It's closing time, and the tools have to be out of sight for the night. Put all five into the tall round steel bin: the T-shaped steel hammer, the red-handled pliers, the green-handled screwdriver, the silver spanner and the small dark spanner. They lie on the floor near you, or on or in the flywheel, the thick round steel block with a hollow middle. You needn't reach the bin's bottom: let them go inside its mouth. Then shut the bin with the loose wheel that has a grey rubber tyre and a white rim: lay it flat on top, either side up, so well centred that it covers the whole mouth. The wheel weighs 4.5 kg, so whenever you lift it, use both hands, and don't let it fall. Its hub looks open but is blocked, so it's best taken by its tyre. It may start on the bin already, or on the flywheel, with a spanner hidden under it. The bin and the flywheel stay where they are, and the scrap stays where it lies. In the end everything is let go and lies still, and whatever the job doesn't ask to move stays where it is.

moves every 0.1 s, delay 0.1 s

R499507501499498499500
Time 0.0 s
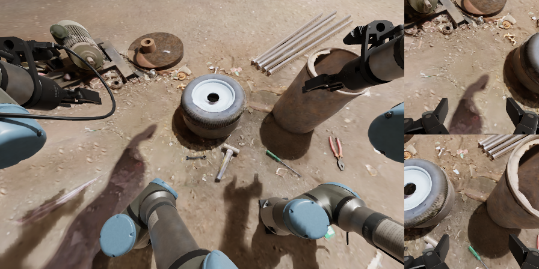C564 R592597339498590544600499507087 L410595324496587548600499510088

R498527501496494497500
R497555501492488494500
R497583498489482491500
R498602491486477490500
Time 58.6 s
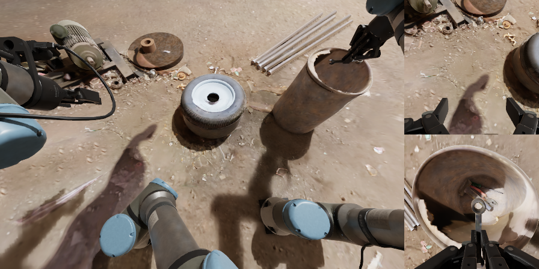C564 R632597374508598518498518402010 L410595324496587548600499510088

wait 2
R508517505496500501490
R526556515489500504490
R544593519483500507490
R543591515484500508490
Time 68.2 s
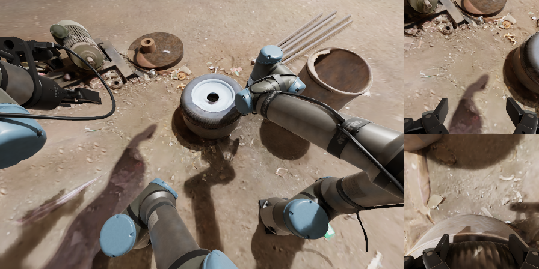C564 R555664367500600499465499406087 L410595324496587548600499510088

R498498501
R498498501
R498498501
R498499501
R498499501
R497498502
R495498502
R493498503
R491498504
R488499505
R486499505
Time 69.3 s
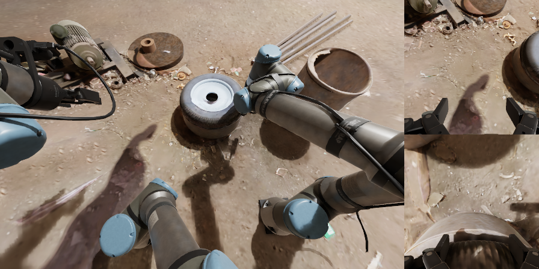C564 R553664367500600499465499406087 L410595324496587548600499510088

R485499506
R500500500
R500500500
R514501494
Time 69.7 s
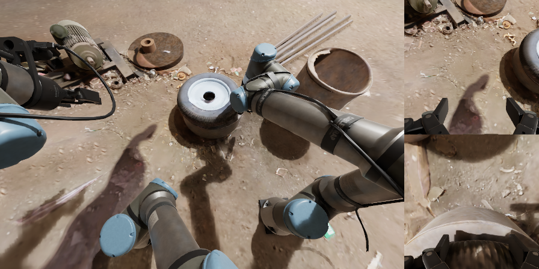C564 R551664368500600499465499406088 L410595324496587548600499510088

R508500497
R504499498
hold
hold
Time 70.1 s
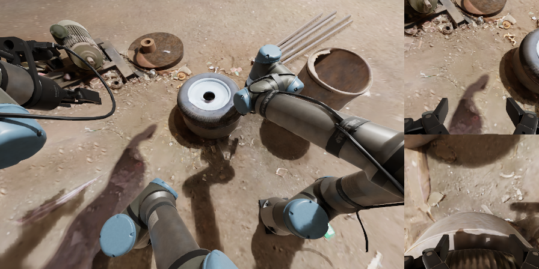C564 R554664367500600500465499406087 L410595324496587548600499510088

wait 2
R498501501
R496502502
R494503502
R494503502
R495502502
R496500502
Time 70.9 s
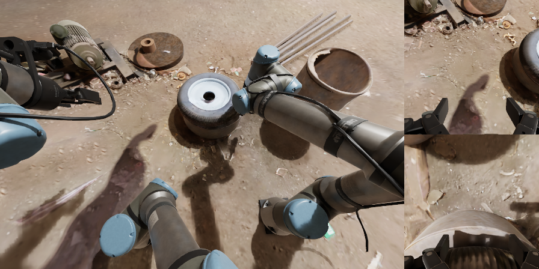C564 R552665368500600500465500406087 L410595324496587548600499510088

R496498502
R496498502
R495498502
R495498502
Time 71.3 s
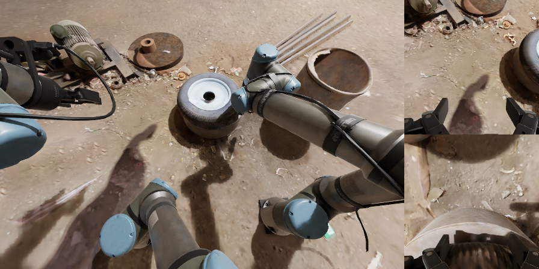C564 R551664368500600500465500406087 L410595324496587548600499510088

R495499502
R495500502
R493500503
R491499503
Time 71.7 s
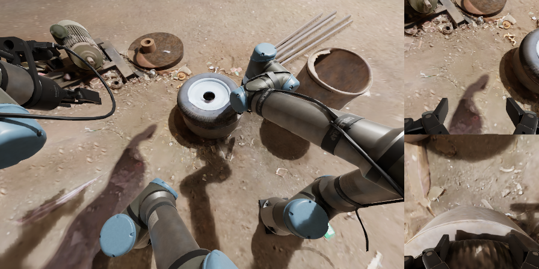C564 R550663369500600500464500407088 L410595324496587548600499510088

R491500503
R491500503
R491500503
R490500503
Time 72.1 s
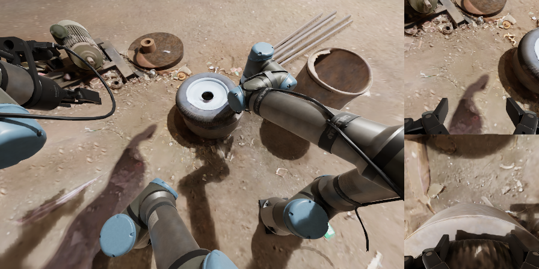C564 R547663370500600500465500407088 L410595324496587548600499510088

R491500503
R491500503
R491500503
R492500503
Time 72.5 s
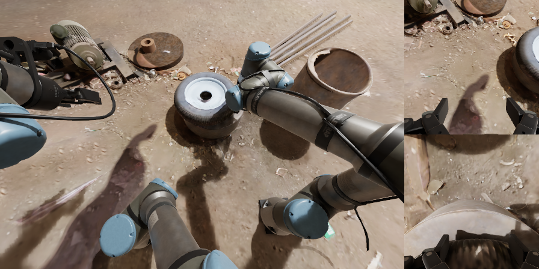C564 R545663370500600500465500406088 L410595324496587548600499510088

R493500502
R494500502
R493500502
R493500503
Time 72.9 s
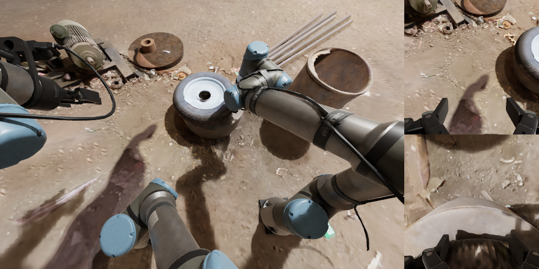C564 R544663371500600500465500406088 L410595324496587548600499510088

R493500502
R494500502
R494500502
R494500502
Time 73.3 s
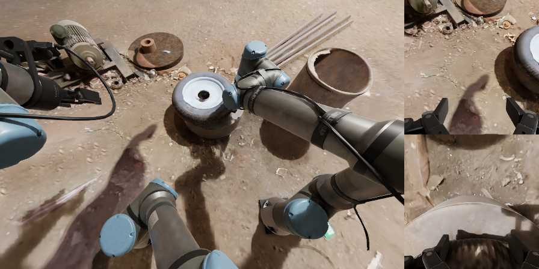C564 R542663371500600500465500406088 L410595324496587548600499510088

R494500502
R495500502
R495500502
R495500502
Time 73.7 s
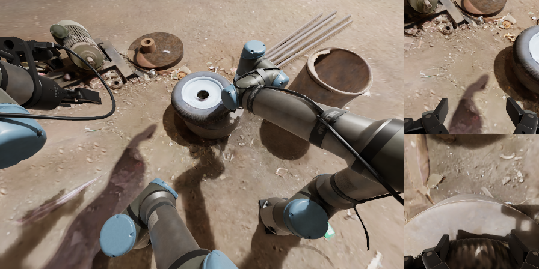C564 R541663372500600499465500406088 L410595324496587548600499510088

R495500502
R495500501
R495500501
R494500502
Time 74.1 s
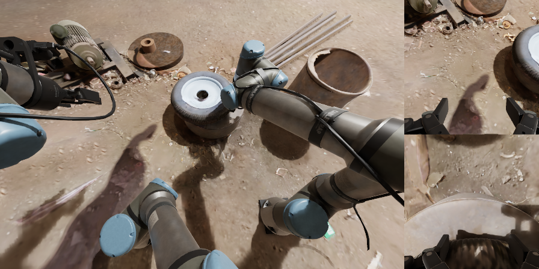C564 R541663372500600500465500406088 L410595324496587548600499510088

R494500502
R494500502
R496500501
R496500501
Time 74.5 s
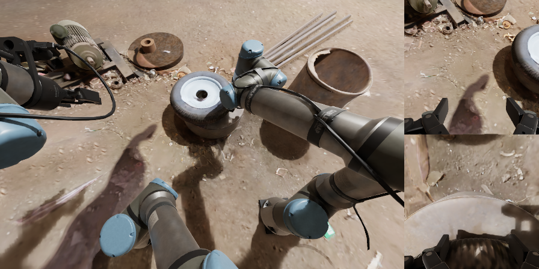C564 R540663372500600500465500406088 L410595324496587548600499510088

R497500501
R497500501
R497500501
R497500500
R497500500
R497500500
R497500501 L501501503500501499500
R498500501 L503502512500502496500
R498500501 L506505526499505491500
R498500500 L510509540499507485500
R498500500 L514514553498509480500
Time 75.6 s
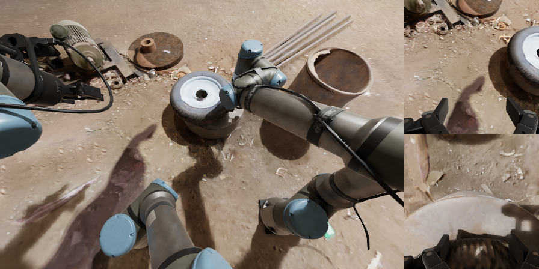C564 R540663373500600500465500407088 L412596330503588548600493506088

R498500501 L519518563498510477500
R498500501 L524524571496511474500
R498500500 L529530576495511472500
R498500500 L534538580494510470500
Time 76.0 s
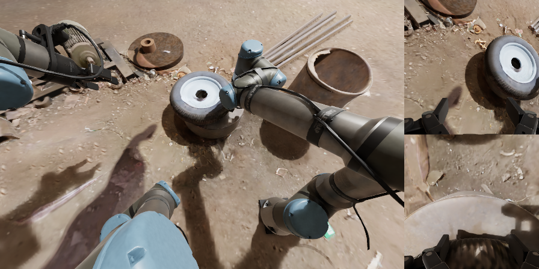C564 R540663373500600500465500407088 L419603353534584543593464495088

R498500500 L539544581493509469500
R498500501 L544552580491508469500
R498500501 L548557576490506471500
R498500500 L550562570489505473500
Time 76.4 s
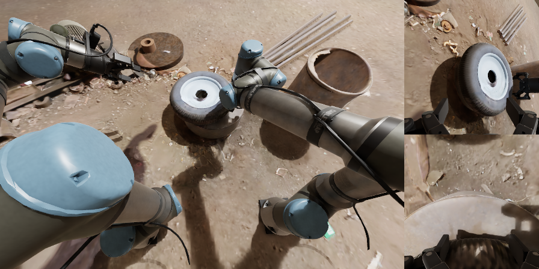C564 R540663373500600500465500407088 L433619381568567530572431490088

R498500500 L550564562489503475500
R498500500 L548564554489503477500
R498500501 L545560543489501480500
R498500501 L538552533491501484500
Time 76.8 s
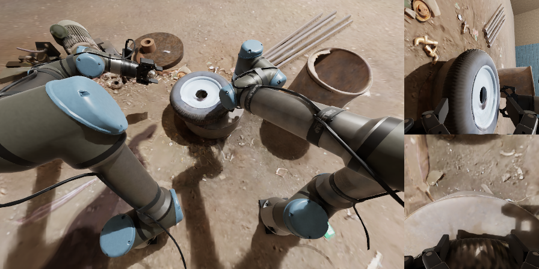C564 R540663373500600500465500407088 L450641403587546519547412499088

R498500500 L529541523493500489500
R498500500 L518526514496500493500
R498500500 L509512506497500497500
R498500501 L502503502
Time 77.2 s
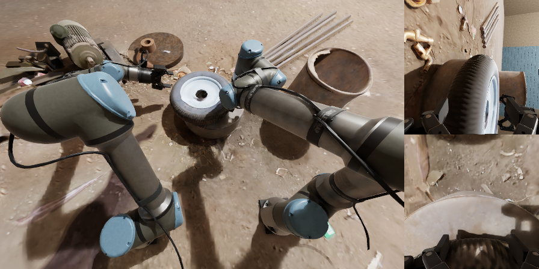C564 R540663373500600500465500407088 L460655411592536515535407506088

R498500501
R498500500
R498500500
R498500500
R498500501
R498500501
R498500500
R498500500 L507505498
R498500500 L521517494
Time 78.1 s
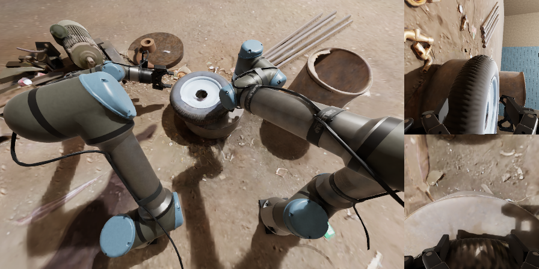C564 R540663373500600500465500407088 L460655411592535515535407507088

R498500501 L534527488
R498500501 L532525487
R498500500 L517513492
R498500500 L505502498
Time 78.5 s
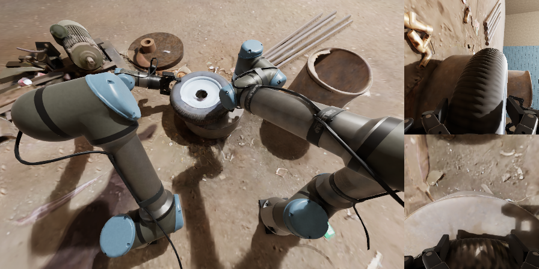C564 R540663373500600500465500407088 L470664408592536515535407507088

R498500500
R498500501
R498500501
R498500500
R498500500
R498500500
R498500501
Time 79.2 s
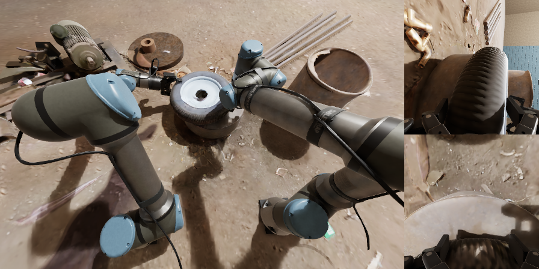C564 R540663373500600500465500407088 L470664408592535515535407507088

R498500501
R498500500
R498500500 L500500500500500500477
R498500500 L500500500500500500477
R498500501 L500500500500500500477
R498500501 L500500500501500500485
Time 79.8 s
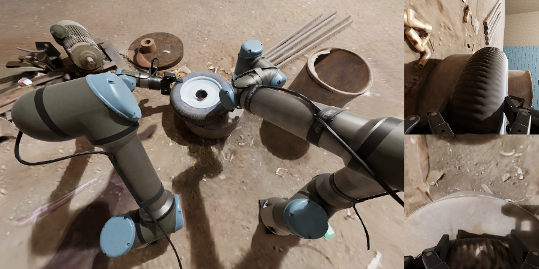C564 R540663373500600500465500407088 L470664408592535515535407507079

R498500500 L500500500501500500485
R498500500 L500500500501500500485
R498500500
R498500501
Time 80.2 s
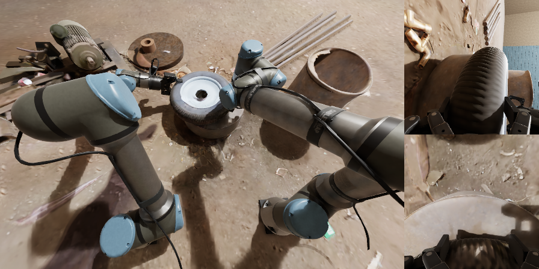C564 R540663373500600500465500407088 L470664408592535515535406506079

R498500501
R498500500
R498500500
R498500500
R498500501
R498500501
R498500500
R498500500
R498500500
R498500501
R497500501 L499499500
R496500501 L499498500
R495500502 L497498501
R493500502 L495497502
R491500503 L493497503
R490500503 L493498503
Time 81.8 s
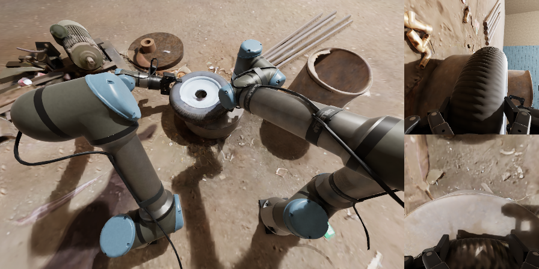C564 R539663373500600499465500406088 L469663408592536515535407506079

R489501504 L491499504
R488500505 L490499505
R486500505 L489499505
R486500505 L489499505
